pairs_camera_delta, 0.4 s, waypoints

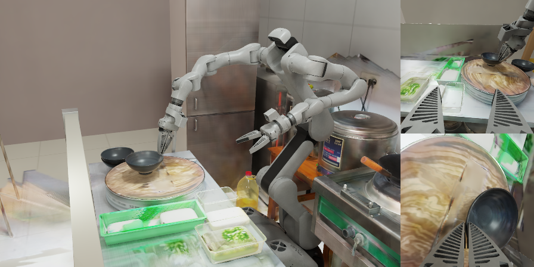R -190 89 1787, -32 95 6, -71 -19 -68, 5. L 205 58 1704, -86 48 -18, -36 -31 88, 119. Camera 880, 0 -94 -34

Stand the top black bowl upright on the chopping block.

R: position x=+25 y=+17 z=-27 rotation rx=+0.5 ry=-3.1 rz=-0.9 grip=-5
